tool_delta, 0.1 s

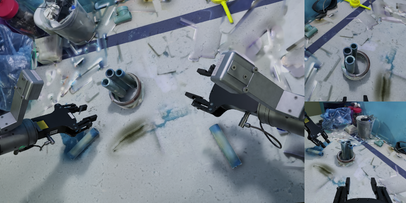R -87 526 187, -81 37 45, 49 1 87, 44. L -381 600 171, 45 79 41, 69 -1 -72, 35. Camera 685, -32 91 28, 94 33 0

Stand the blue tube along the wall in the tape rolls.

R500500500500500500501 L500499494501482503501
